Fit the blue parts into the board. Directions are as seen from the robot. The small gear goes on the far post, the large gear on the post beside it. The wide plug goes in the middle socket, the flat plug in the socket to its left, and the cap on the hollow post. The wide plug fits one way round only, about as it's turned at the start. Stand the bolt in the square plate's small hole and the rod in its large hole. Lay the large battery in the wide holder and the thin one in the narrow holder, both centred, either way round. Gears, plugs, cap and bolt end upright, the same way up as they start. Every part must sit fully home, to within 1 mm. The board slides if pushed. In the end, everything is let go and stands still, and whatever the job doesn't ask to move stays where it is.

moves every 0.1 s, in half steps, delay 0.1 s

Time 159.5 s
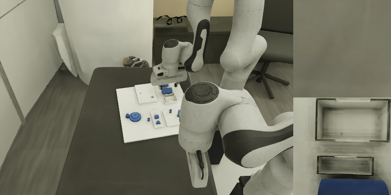C545 R529719491502600501402502479075e576570489 L531657337506600498498502600078e642566340

R487512491497502505500
R487512491499502504500
R487512491499504504500
R486510489497504505500
R485506490497504505500
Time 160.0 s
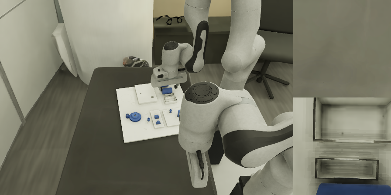C545 R529722491503600501402503479075e573572490 L531657337506600498498502600078e642566340

R485502492498502507500
R485498492498502507500
R485496492498504507500e502502506
R487496491497504505500
R488496493
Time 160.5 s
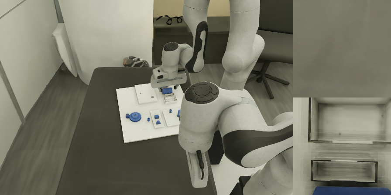C545 R529723490502600501402502479075e571572491 L531657337506600498498502600078e642566340

R493496496
hold
hold
hold
hold
